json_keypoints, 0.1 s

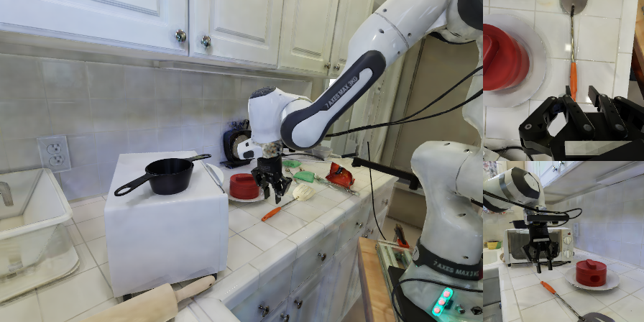R 442 -82 73, -11 -28 -95, -93 37 0, 39. Camera 315 636 417, 30 -90 -30, -94 -34 6
{"arm": {"points": [455.1, -49.1, 187.8, 469.7, -93.4, 73.4, 415.0, -71.4, 73.1]}}

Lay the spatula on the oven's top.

{"arm": {"points": [447.0, -76.6, 157.6, 461.9, -120.2, 43.0, 407.3, -98.8, 42.8]}}
